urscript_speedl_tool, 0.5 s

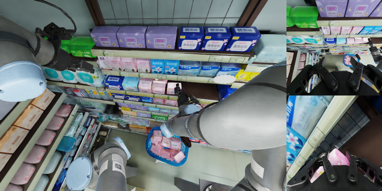R 208 695 520, 3 0 100, 68 73 -2, 63. L -295 337 370, 10 88 46, 98 0 -21, 88. Camera 764, -8 83 55, 100 10 0

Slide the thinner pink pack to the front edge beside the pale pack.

speedl(in_tool([-0.001, -0.002, 0.000, 0.00, 0.00, 0.01]), a=5) # right
rq_move(64) # right
speedl(in_tool([0.000, 0.000, 0.000, 0.00, 0.00, 0.00]), a=5) # left
rq_move(0) # left
